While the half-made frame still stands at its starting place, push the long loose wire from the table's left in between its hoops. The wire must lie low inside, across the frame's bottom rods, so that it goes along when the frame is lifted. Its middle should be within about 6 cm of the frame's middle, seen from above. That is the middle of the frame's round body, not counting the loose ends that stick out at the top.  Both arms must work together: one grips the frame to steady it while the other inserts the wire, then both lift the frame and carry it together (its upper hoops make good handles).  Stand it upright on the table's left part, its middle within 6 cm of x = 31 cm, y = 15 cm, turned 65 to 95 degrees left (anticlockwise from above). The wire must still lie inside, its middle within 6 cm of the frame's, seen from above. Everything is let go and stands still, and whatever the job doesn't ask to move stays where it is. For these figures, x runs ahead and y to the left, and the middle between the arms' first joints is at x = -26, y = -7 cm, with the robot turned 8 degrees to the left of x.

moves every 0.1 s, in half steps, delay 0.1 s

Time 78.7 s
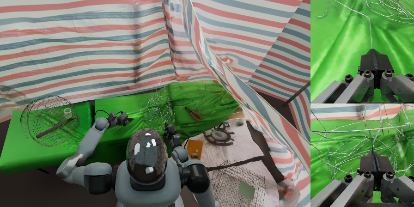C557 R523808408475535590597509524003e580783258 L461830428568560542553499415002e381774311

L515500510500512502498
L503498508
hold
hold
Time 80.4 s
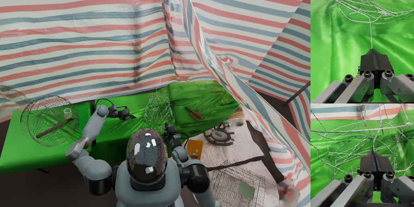C557 R523808408475535590597509524003e581782258 L465830431580559510509504401002e391768337

L496508516504534503498
L498508516502532502498
L516500518502528502498
L531494521503526505498e574448579
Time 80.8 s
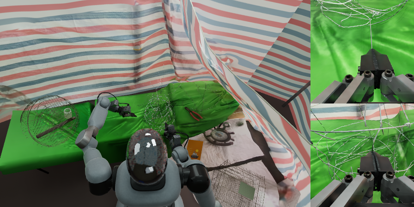C557 R523808408475535590597509524003e581782258 L467830434579560491484507402002e403761353

L550492517503520505498e564456562
L550496515503514506498
L533500507501508504498
L530508502501504504498
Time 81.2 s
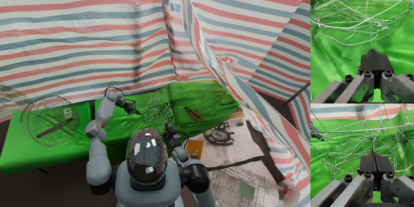C557 R523808408475535590597509524003e581782258 L477828436576563483471509405002e414756363

L526514502
L534514501502502502498
L524510499e503490506
L516510498e495490503
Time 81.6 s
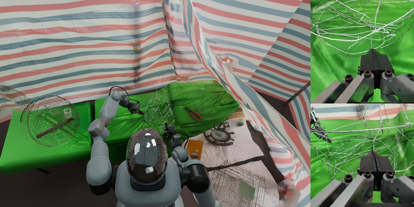C557 R523808408475535590597509524003e581782258 L483830437575564483470510405002e418755364

L506514499501500504498
L510510499
L514508498502500502498
L515510496
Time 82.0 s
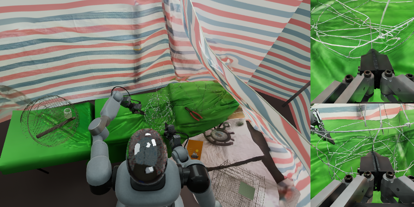C557 R523808408475535590597509524003e581782258 L485832437573566484470510405002e418754365

L515510496
L508508497
L506506499e499490504
L502504500e497490506
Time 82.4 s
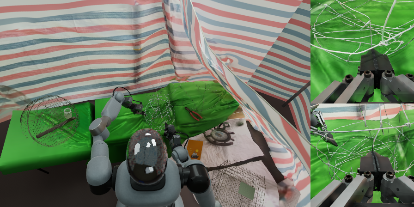C557 R523808408475535590597509524003e581782258 L487833436574565484470510405002e418754365

L494504501
hold
hold
hold
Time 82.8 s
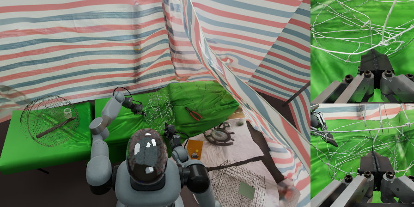C557 R523808408475535590597509524003e581782258 L487833436573566484470510405002e418753365

hold
hold
L500500500500500502516
L502500500500500502516
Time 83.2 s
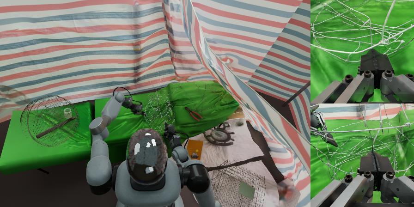C557 R523808408475535590597509524003e581782258 L487833436573566484470510405004e418753365

L502500500500500500513
hold
hold
hold
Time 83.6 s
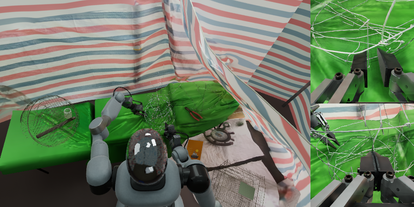C557 R523808408475535590597509524003e581782258 L487833436573566484470510405017e417753365

hold
L479482505
L460464509
L444442512503496494500
L445432506508496487500
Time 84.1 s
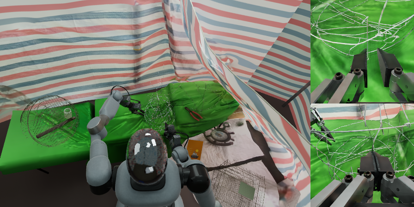C557 R523808408475535590597509524003e581782258 L480827438574565485472511405017e411752363

L467438491513494478500
L493448477516490470500
L507458467515492466500e418520434
L507454467517492466500e434516438
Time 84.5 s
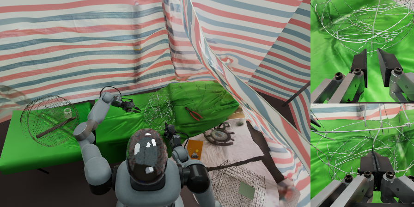C557 R523808408475535590597509524003e581782258 L474815436587550498483526405017e395754353

L502456470517490468500
L502458468515490468500
L525474479511494477500
L540492487506498487500
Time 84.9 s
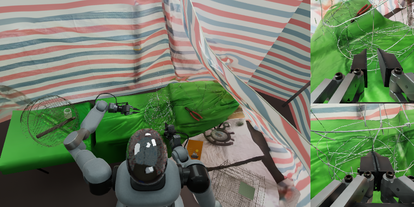C557 R523808408475535590597509524003e581782258 L475808432594531510497538407017e386758343

L546496492505500491500
L529500494503500494500e514528490
L521502495e516526490
L520502499
